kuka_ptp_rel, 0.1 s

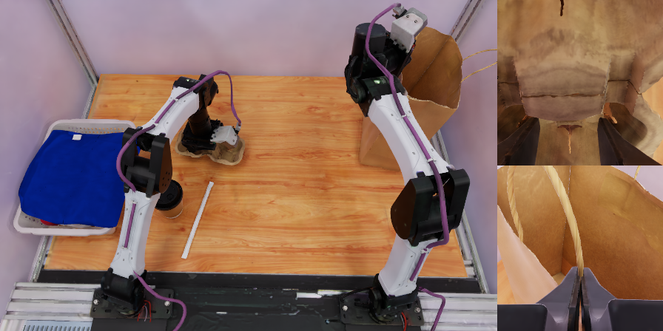R joints 13 107 104 -11 65 11, 505 -344 352, 61 -79 -10, -79 -61 3, 3. L joints -17 141 127 -76 4 86, 463 193 32, -3 -6 -100, -98 22 1, 39. Camera -162 11 959, 51 2 -86, 2 -100 0

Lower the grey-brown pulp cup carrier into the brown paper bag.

R: PTP_REL {A1 -0.06, A2 0.04, A3 0.04, A4 0.02, A5 -0.06, A6 -0.03}
R: GRIP(0.0)
L: PTP_REL {A1 0.15, A2 -0.29, A3 -0.30, A4 -0.01, A5 0.00, A6 0.15}
L: GRIP(68.8)
